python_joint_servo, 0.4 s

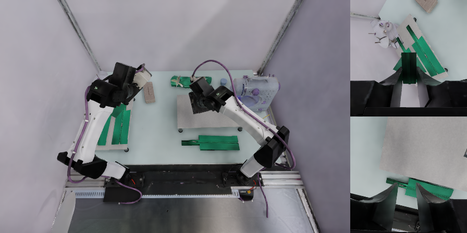R joints 41 91 93 -59 15 22, 294 -80 233, 56 16 -81, 27 -96 0, 35. L joints -27 82 110 -79 -23 27, 291 250 363, 71 7 -70, -48 -69 -55, 25. Camera -183 19 958, 51 2 -86, 0 -100 -2
right.servo_j([0.721, 1.589, 1.620, -1.035, 0.256, 0.382])
right.gripper.move(0.035)
left.servo_j([-0.477, 1.427, 1.921, -1.371, -0.393, 0.466])
left.gripper.move(0.025)

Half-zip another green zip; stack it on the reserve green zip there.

right.servo_j([0.721, 1.589, 1.620, -1.035, 0.258, 0.382])
right.gripper.move(0.036)
left.servo_j([-0.236, 1.417, 1.968, -1.415, -0.207, 0.270])
left.gripper.move(0.013)
